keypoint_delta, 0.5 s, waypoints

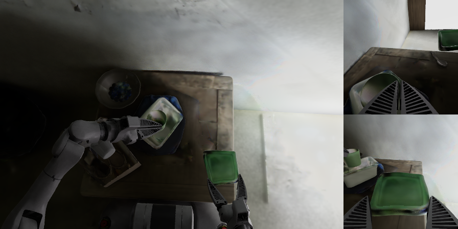R 196 1193 268, -13 40 91, 99 3 13, 110. L -55 1162 467, 76 58 29, 24 16 -96, 4. Camera 1318, 0 91 41, 100 0 0

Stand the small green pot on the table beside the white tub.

R501500500503500499493499501 L500489499500499504503501496
